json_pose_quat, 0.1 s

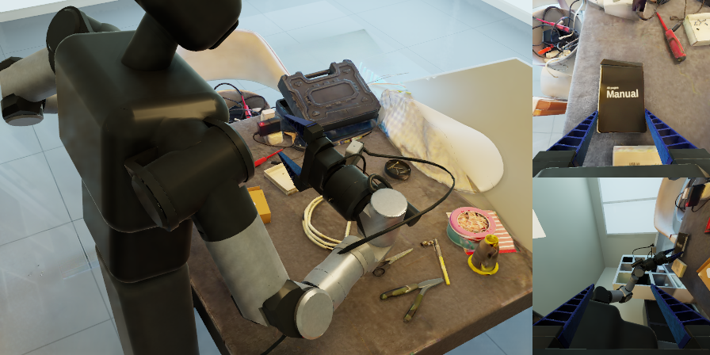R 298 23 321, -6 99 15, -3 15 -99, 103. L 241 450 22, 60 0 -80, 0 -100 0, 84. Camera -250 -803 1019, 40 66 -63, 86 -52 0
{"right": {"position": [0.298, 0.023, 0.321], "rotation": [0.759, -0.651, -0.015, 0.030], "gripper": 0.103}, "left": {"position": [0.241, 0.450, 0.022], "rotation": [0.001, 0.949, 0.001, 0.317], "gripper": 0.084}}

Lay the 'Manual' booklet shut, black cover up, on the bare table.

{"right": {"rotation": [0.759, -0.651, -0.014, 0.030]}, "left": {"position": [0.243, 0.449, 0.021], "gripper": 0.103}}
